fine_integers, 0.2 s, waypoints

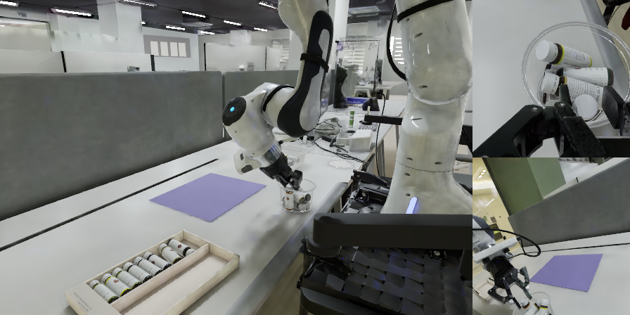R 322 -42 82, -16 -68 -71, -97 23 0, 36. Camera 20 758 417, 50 -82 -28, -85 -52 0
32174,-4215,8155,15272,-19279,6191,3579

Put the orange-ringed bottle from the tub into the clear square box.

32311,-4174,8242,15288,-19256,6234,3641
